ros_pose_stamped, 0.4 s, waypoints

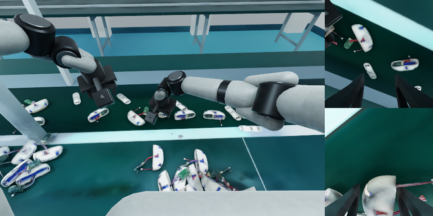R 564 51 14, 15 -8 -98, 50 87 0, 48. L 468 240 204, 20 -8 -98, -42 89 -16, 39. Base. Camera 65 57 555, 70 0 -71, 0 -100 0
right_pose: {position: {x: 0.5640, y: 0.0510, z: 0.0139}, orientation: {x: 0.257, y: 0.963, z: -0.021, w: 0.085}}
right_gripper: {position: 0.0480}
left_pose: {position: {x: 0.4678, y: 0.2397, z: 0.2039}, orientation: {x: -0.222, y: 0.969, z: -0.063, w: 0.088}}
left_gripper: {position: 0.0393}
base: {forward: 0.0000, left: 0.0000, turn_left: 0.000}

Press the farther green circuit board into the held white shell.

right_pose: {position: {x: 0.5609, y: 0.0539, z: 0.0192}, orientation: {x: 0.255, y: 0.963, z: -0.020, w: 0.084}}
right_gripper: {position: 0.0484}
left_pose: {position: {x: 0.4671, y: 0.2406, z: 0.2034}, orientation: {x: -0.222, y: 0.969, z: -0.060, w: 0.086}}
left_gripper: {position: 0.0400}
base: {forward: 0.0000, left: 0.0000, turn_left: -0.001}
